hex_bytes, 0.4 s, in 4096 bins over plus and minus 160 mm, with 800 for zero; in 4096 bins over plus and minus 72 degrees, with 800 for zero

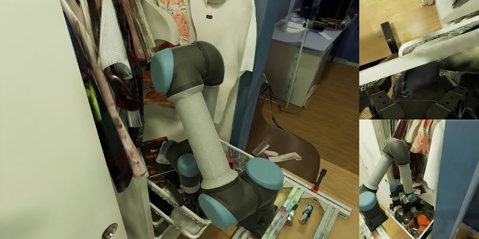R 57 969 581, 9 100 -1, -49 6 87, 85. Camera 846, 0 63 77, 100 0 0

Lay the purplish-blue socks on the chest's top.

7E681792E800800800000
